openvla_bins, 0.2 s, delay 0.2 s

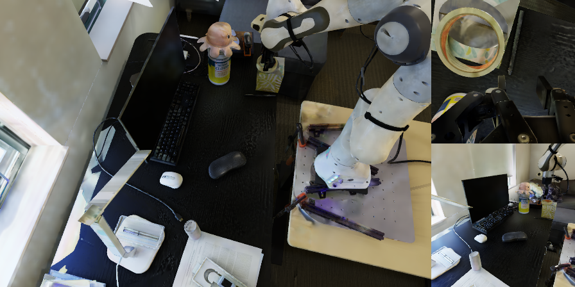R 211 -338 1185, -2 45 89, 13 89 -44, 39. Camera 1102, 1 -46 -89

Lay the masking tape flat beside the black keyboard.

129 124 131 128 128 128 115
